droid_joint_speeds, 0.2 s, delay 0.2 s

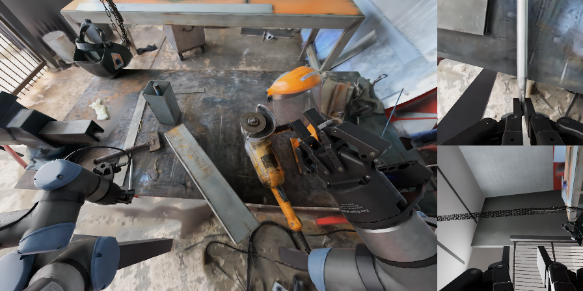R joints 11 -91 -138 81 25 67, 305 -122 442, 81 53 22, 12 22 -97, 30. L joints -78 -62 -159 -50 90 -6, 210 408 18, -3 -1 -100, 29 -96 0, 6. Camera 129 8 655, 49 7 -87, 7 -100 -3

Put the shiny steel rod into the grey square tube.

[0.00, 0.00, 0.00, 0.00, 0.00, 0.00, 0.65, 0.06, -0.24, 0.89, -1.37, -0.06, 0.06, 1.00]
